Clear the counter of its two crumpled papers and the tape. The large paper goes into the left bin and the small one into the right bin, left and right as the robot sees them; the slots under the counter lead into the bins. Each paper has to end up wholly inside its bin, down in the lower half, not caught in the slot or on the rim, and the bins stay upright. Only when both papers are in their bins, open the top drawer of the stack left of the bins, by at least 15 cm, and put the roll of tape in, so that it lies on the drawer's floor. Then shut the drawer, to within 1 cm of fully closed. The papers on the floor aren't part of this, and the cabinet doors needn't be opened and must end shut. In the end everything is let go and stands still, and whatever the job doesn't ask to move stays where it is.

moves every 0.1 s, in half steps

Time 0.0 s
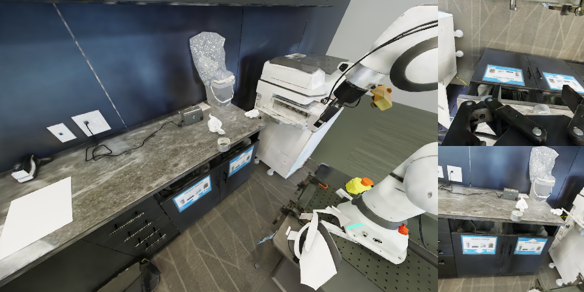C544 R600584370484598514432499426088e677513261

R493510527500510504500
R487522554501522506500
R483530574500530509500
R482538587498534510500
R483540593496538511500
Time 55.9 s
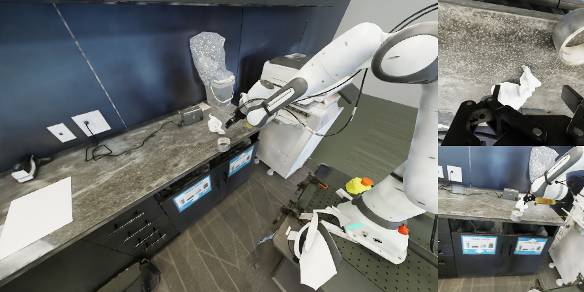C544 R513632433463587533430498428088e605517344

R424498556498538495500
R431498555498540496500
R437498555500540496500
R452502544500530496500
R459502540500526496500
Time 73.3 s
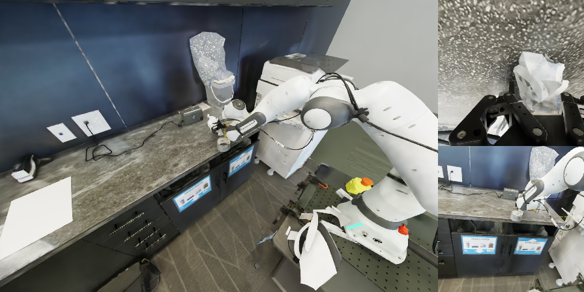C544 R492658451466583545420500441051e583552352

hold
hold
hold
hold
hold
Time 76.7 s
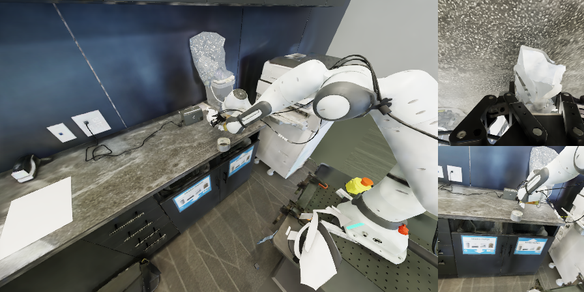C544 R492643449467583545420500441051e586540348

R506496495
R502494499
R498494501
R496496502
R497500503
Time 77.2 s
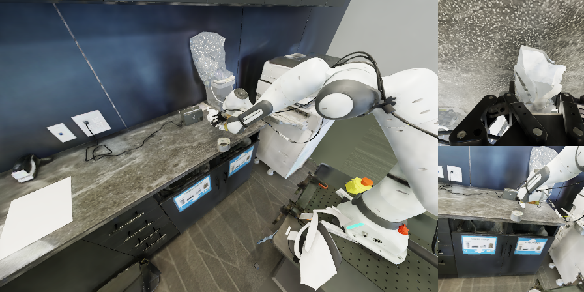C544 R493642448467583545420500441051e586539347

R497502503
R497502503
R497502503
R497502503
R497502503
R497502503
R497502503
R497502503
R497502503
R497502503
R497502503
R497502503
R497502503
R497500503
R497500503
hold
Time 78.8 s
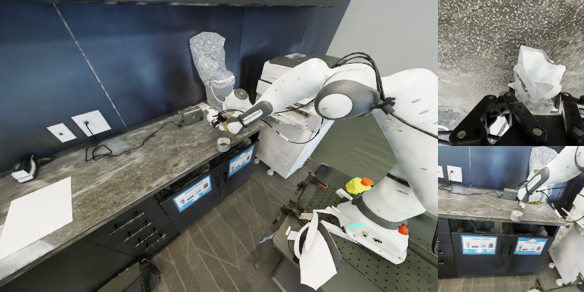C544 R492643448467583545420500440050e586539347

hold
hold
hold
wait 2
R503476459497496499490
R506452416495490498490
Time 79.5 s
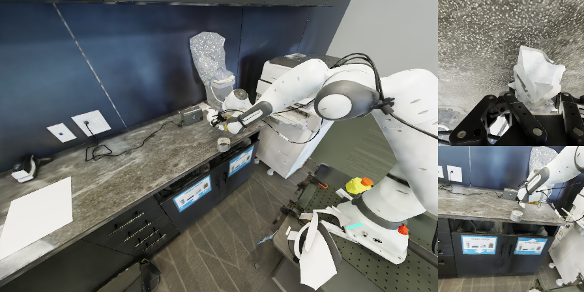C544 R492642448466583545420500440050e586538347

R510430375492486497490
R517412343488482497490
R524430368489486496490
R535440379491486495490
R542454389492484493490
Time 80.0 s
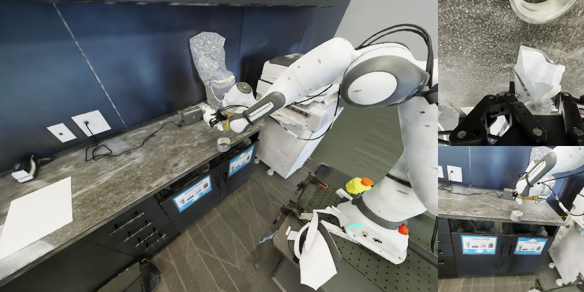C544 R489630430462583540424497435050e591525340

R540460385492482493490
R535468403492484493490
R535470398495482494490
R537472393495480494490
R540474383495476494490
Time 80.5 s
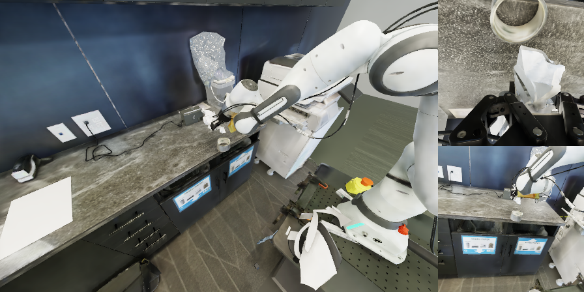C544 R491625415460585534430496429050e596517334

R535476403498480495490
R537480402498478495490
R541486400500474496490
R540492390501470497490
R538492408501476497490
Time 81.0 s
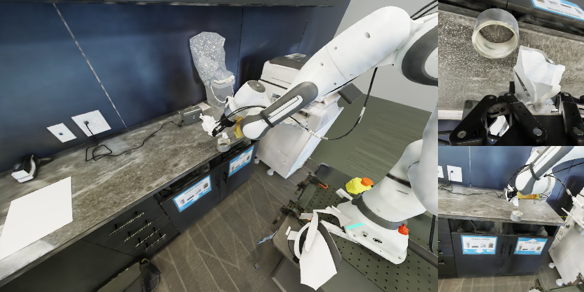C544 R493624399458586528440497420050e602511330

R540494408503476497490
R541496405503474497490
R540498394504470498490
R539498412504474498490
R542502413504476498490
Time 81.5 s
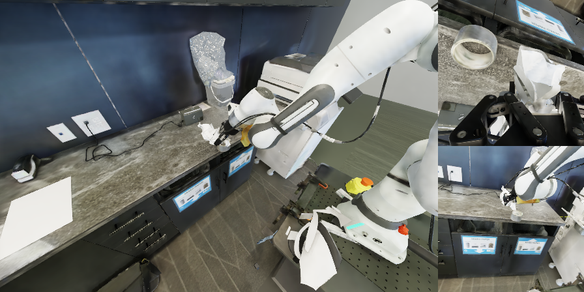C544 R495625384454586523452498412050e606507327

R541506411504476498490
R542510402504476498490
R536508420504480498490
R537520426504486500490
R534534430503490501490
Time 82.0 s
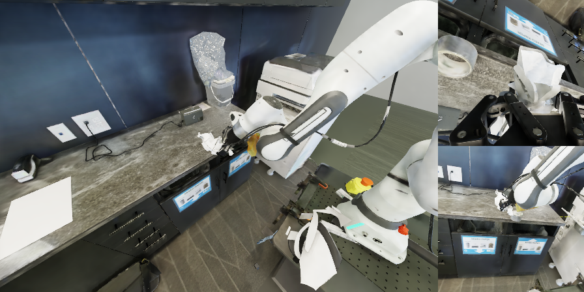C544 R497628370451585518462498407050e607505324

R532548424503490503490
R527540438503492501490
R520554452502502504490
R515568465500510504490
R511584466499516507490
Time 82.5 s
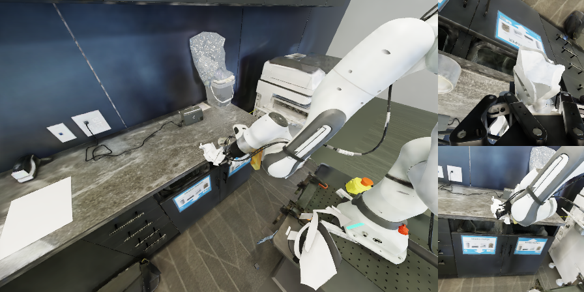C544 R499638360449584518464498407050e602508322

R510572474498514505490
R508576483498518505490
R506580495498522505490
R502588499499526507490
R498572501501522506490
